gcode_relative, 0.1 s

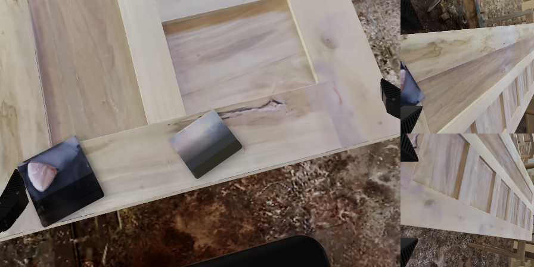R 372 -339 167, 78 22 -58, 28 -96 2, 108. L 374 337 143, 77 -24 -59, -28 -96 1, 108. Camera 163 48 797, 27 -7 -96, -25 -97 0

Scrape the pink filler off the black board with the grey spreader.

T1 G91 G1 X-1.4 Y8.7 Z-3.3 A-1.4 B0.9 C2.3 S99.2
T2 G91 G1 X-1.6 Y-1.9 Z-2.1 A0.9 B0.9 C-1.4 S100.4
